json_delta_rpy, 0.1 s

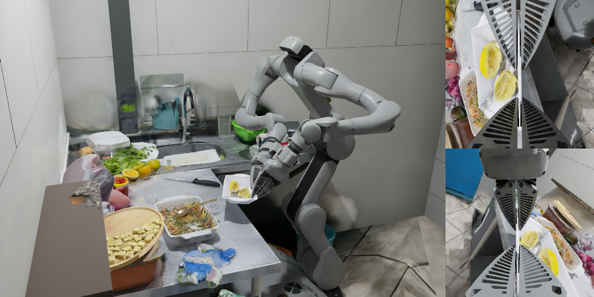R 344 316 93, 62 65 -44, 74 -32 59, 5. L 377 390 92, 55 -20 -81, -74 32 -59, 4. Camera 986 1682 810, -33 -88 -34, -94 35 0

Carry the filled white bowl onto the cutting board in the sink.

{"right": {"position": {"x": 5.3, "y": -18.5, "z": 0.8}, "rotation": {"roll": 0.0, "pitch": 0.2, "yaw": -1.3}, "grip": 0.00}, "left": {"position": {"x": 7.5, "y": -19.0, "z": 0.8}, "rotation": {"roll": 0.0, "pitch": 0.1, "yaw": -1.6}, "grip": 0.00}}
